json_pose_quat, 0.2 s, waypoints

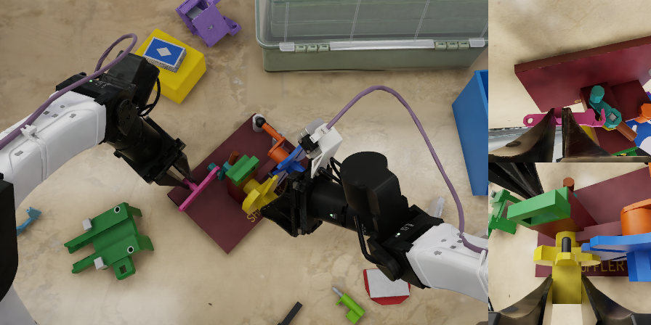R 245 -33 76, 43 79 -44, 63 -61 -48, 28. L 291 108 61, -2 -34 -94, 70 -68 23, 10. Camera 1 1 849, 38 1 -93, 0 -100 -1
{"right": {"position": [0.245, -0.033, 0.076], "rotation": [0.385, -0.822, -0.212, -0.361], "gripper": 0.028}, "left": {"position": [0.291, 0.108, 0.061], "rotation": [0.155, 0.912, 0.372, -0.072], "gripper": 0.010}}

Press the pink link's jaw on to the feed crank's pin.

{"right": {"position": [0.243, -0.032, 0.075], "rotation": [0.391, -0.822, -0.207, -0.360], "gripper": 0.000}, "left": {"position": [0.291, 0.109, 0.059], "rotation": [0.155, 0.912, 0.373, -0.071], "gripper": 0.000}}
